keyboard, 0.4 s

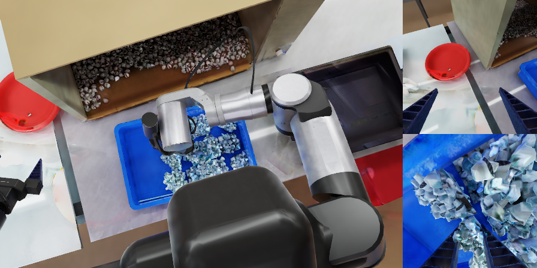R -88 1065 126, -9 99 -6, 97 7 -22, 35. L -457 896 86, 8 57 82, 99 1 -11, 103. Camera 1095, 0 99 17, 100 0 0

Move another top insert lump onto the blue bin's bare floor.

R> w1 z15
